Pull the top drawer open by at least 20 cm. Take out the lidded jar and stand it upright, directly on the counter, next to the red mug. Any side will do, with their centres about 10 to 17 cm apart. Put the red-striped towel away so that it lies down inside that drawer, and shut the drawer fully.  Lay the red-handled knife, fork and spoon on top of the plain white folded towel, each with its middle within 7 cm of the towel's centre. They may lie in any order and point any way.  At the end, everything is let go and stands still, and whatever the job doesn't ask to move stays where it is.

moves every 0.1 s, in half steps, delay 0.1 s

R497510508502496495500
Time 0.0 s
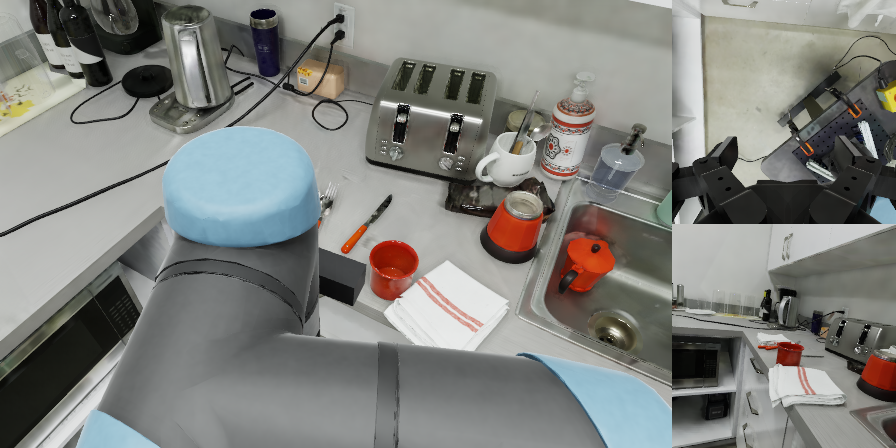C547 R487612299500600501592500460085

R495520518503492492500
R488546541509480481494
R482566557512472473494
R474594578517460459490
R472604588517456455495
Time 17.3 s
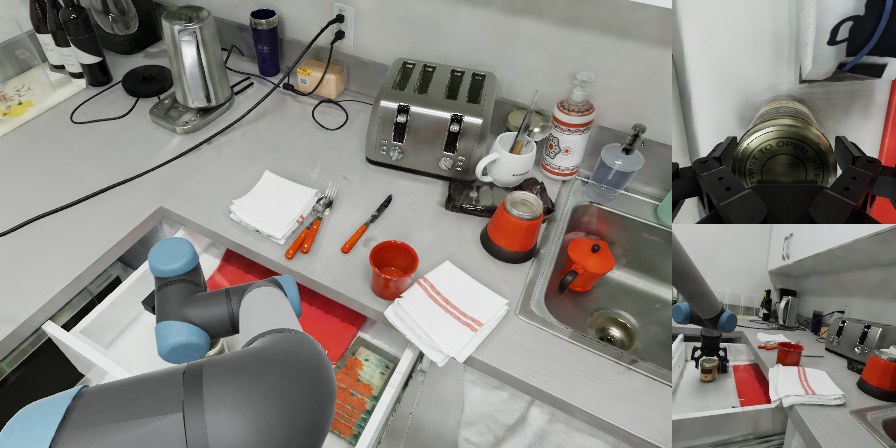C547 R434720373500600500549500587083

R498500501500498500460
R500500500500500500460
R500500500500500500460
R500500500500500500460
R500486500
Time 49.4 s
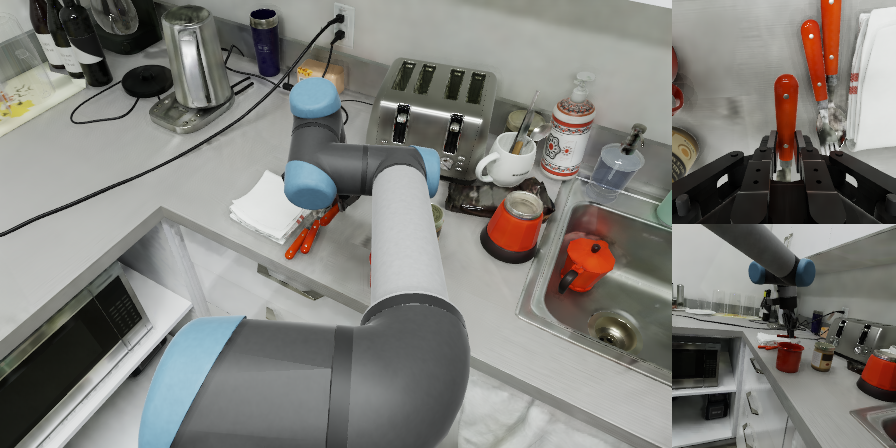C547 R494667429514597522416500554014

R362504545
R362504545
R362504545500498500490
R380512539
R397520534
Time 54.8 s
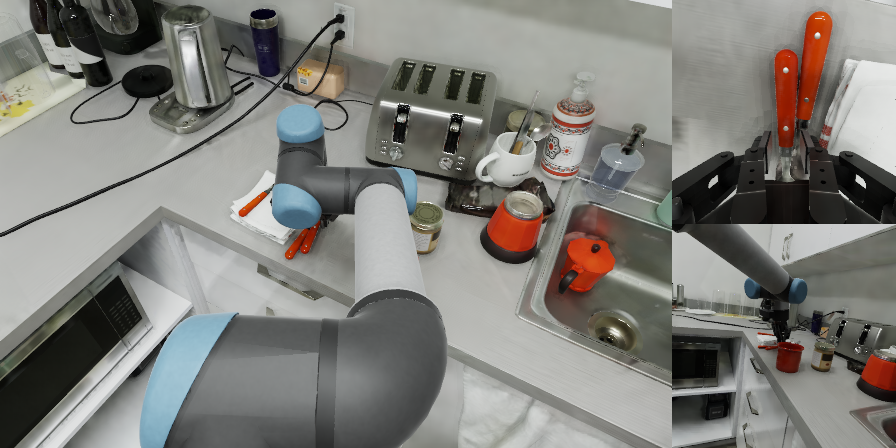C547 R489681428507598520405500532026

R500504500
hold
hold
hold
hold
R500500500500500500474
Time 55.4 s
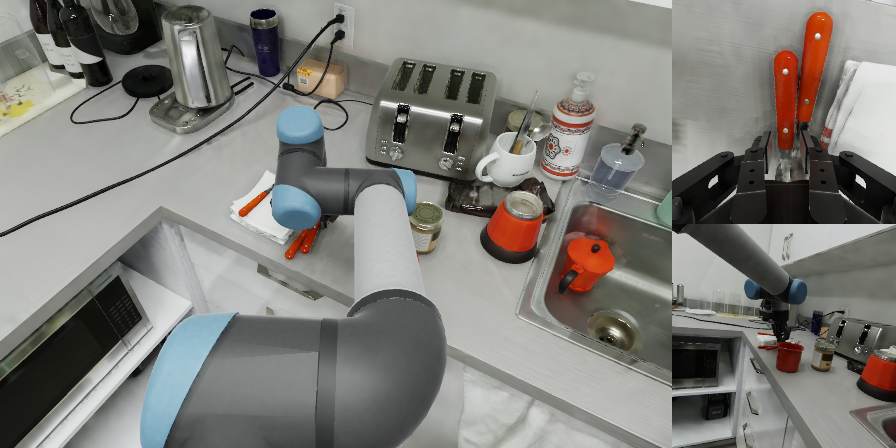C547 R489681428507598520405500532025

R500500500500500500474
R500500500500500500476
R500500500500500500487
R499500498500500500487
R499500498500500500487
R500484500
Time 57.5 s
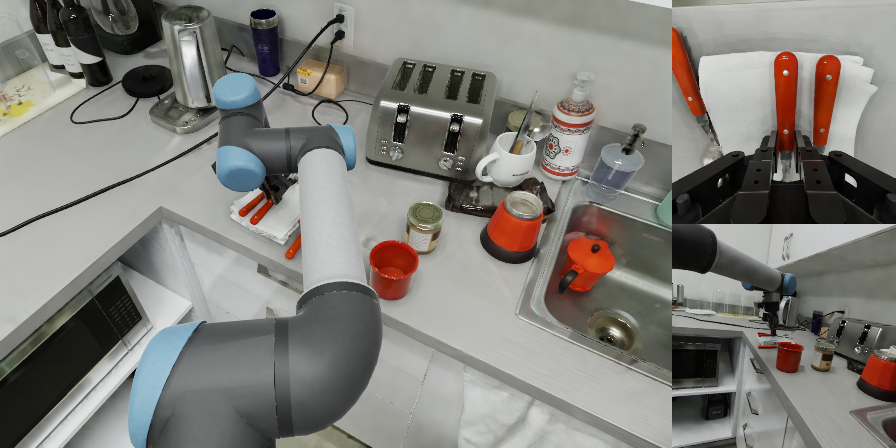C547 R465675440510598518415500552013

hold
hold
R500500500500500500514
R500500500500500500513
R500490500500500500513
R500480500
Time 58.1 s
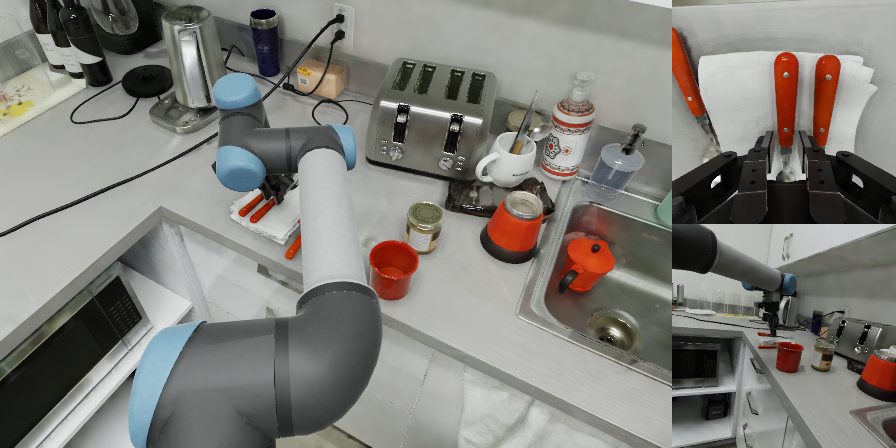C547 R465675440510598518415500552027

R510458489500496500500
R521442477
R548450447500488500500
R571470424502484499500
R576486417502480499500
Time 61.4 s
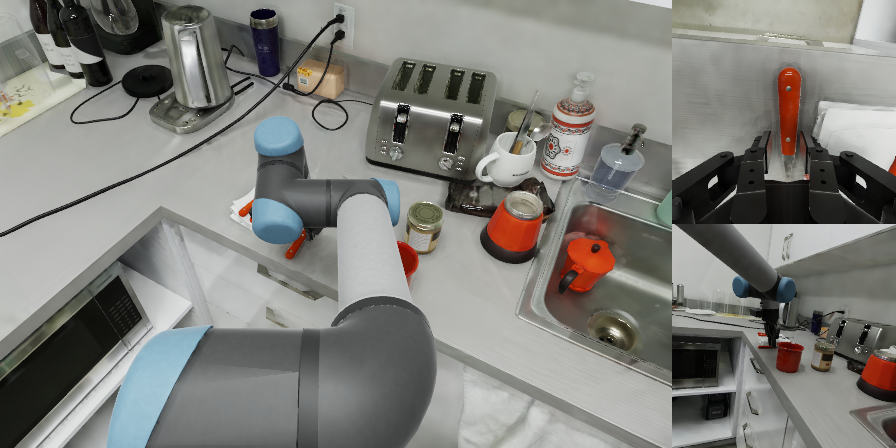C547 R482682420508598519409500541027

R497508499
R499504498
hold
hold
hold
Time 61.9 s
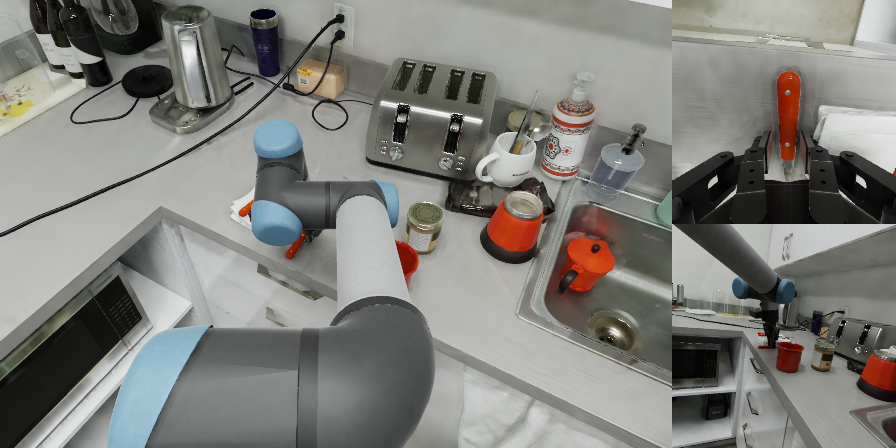C547 R482683420509598518409500541027

hold
R500500500500500500473
R500500500500500500473
R500500500500500500475
R500500500500500500486
R500500500500500500485
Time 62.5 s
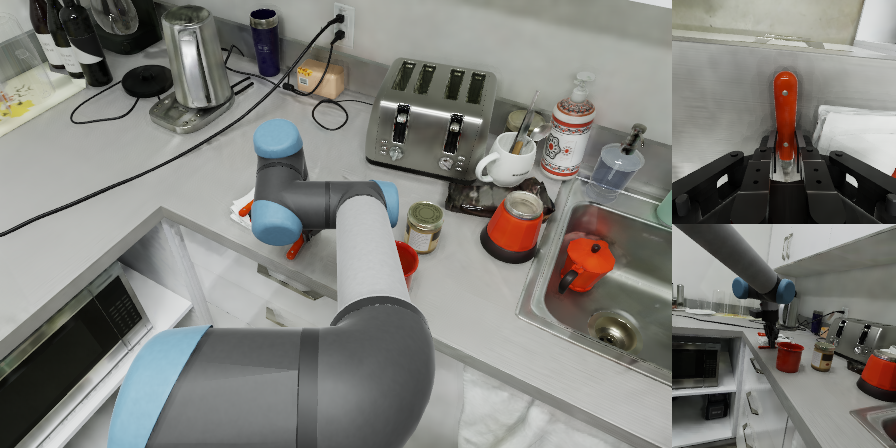C547 R482683420509598519409500541014

R500500500500500500485
R500488500
R500476500
R498444501
R499416503
R477410526503508501490
R455422547503514501490
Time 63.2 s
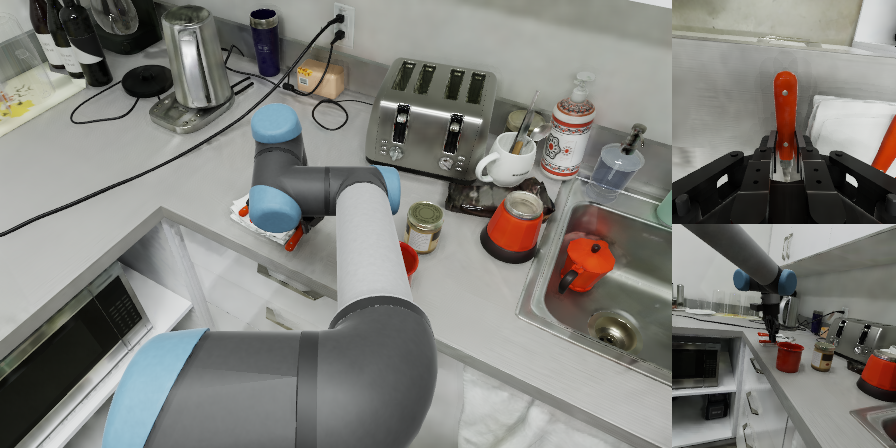C547 R481672420509598518409500541014

R439462563502520499490
R439496563500520500490
R459532541500512500490
R481544517
R497540499
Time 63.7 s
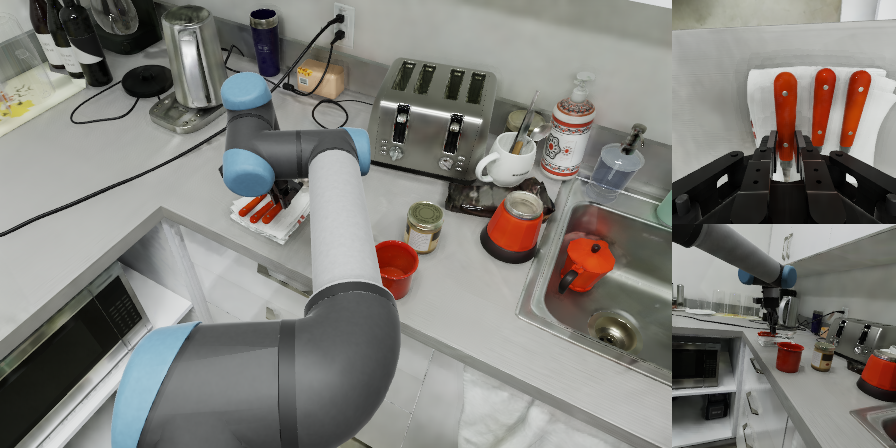C547 R471674431511598517414500552014

R498528501
R498512501
R500506500
hold
hold
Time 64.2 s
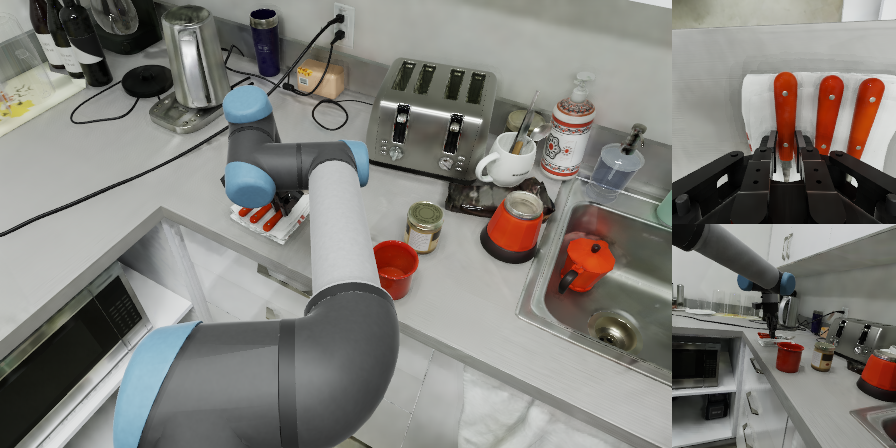C547 R471676431511598517414500551014

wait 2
R500500500500500500514
R500500500500500500511
R500488500500500500511
R500474500
R501444488
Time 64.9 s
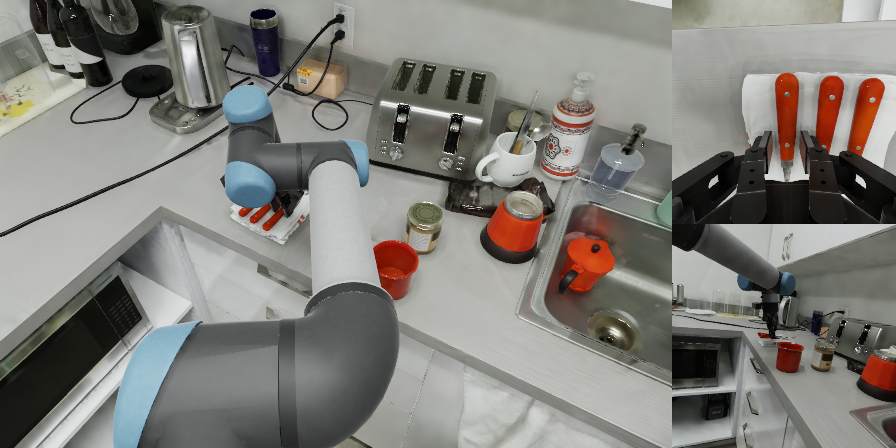C547 R471675431511598517414500551026

R504418476
R513404437502500499519
R520406405502500499519
R524418393502500499529
R522424404503500501516
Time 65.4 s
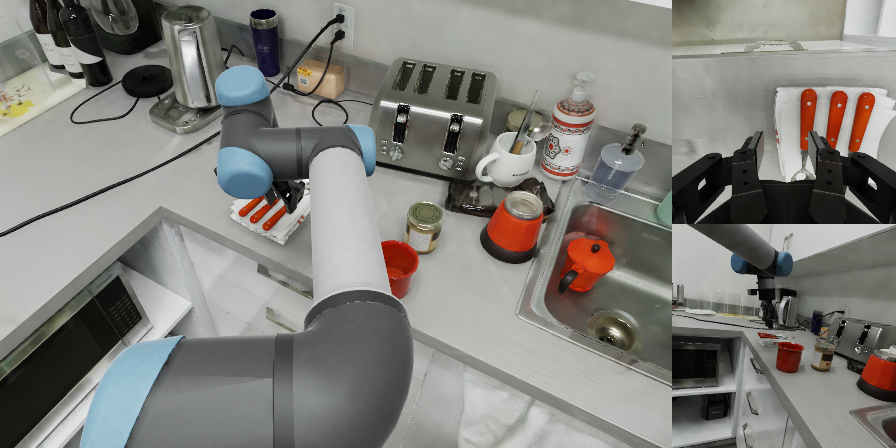C547 R473659416511598517414501551045

R517446435503500501515
R513460457
R508478483
R506484493
R503488501
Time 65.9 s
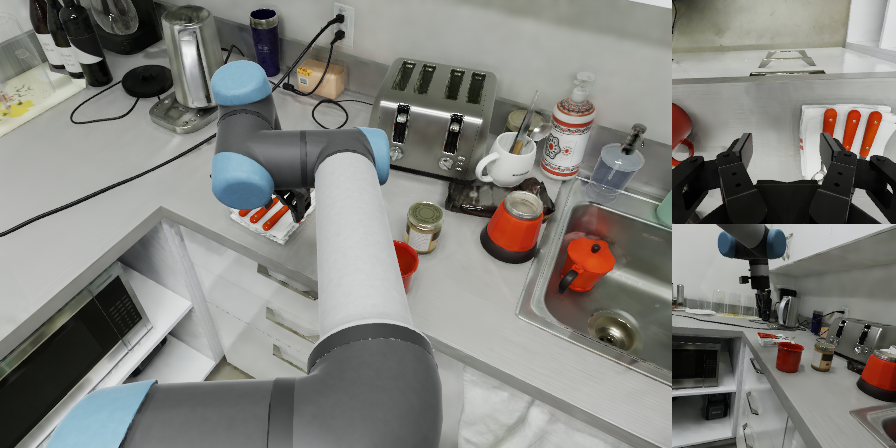C547 R475652407511598517414501551060

R503488501
R502490499
R502490499
R502492499
R503494501
hold
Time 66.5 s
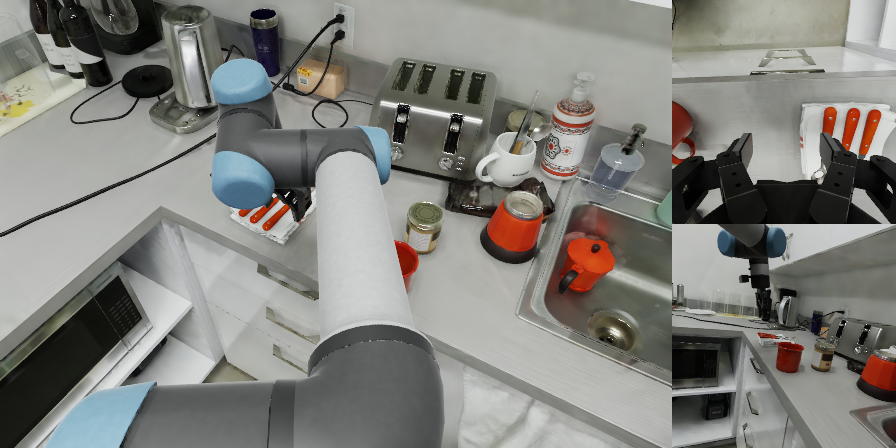C547 R475651407511598518414500551060

hold
hold
hold
hold
hold
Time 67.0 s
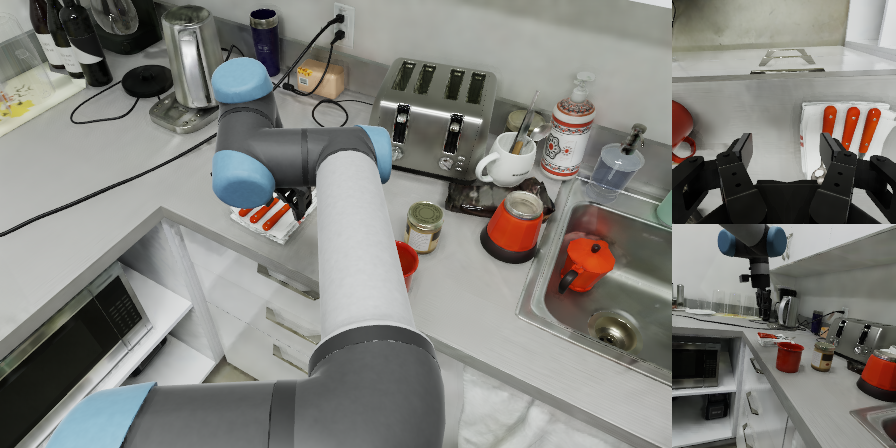C547 R476651407511598518414500551060

hold
hold
hold
hold
hold
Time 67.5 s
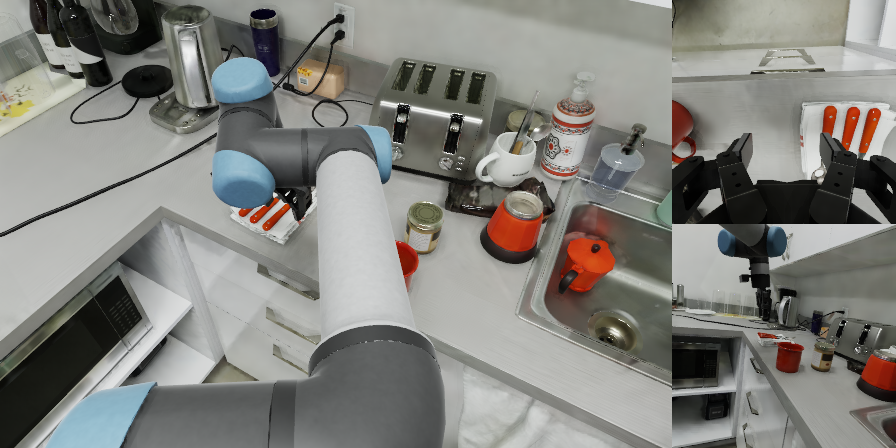C547 R476651407511598518414500551060

hold
hold
hold
hold
hold
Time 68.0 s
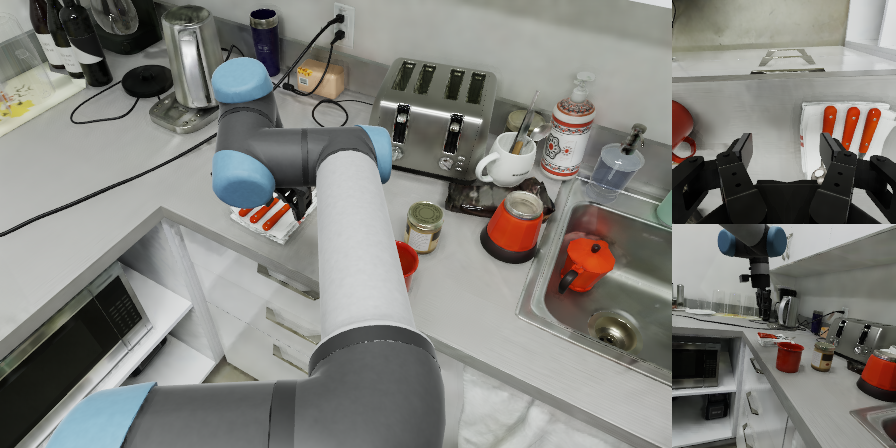C547 R476651407511598518414500551060

done
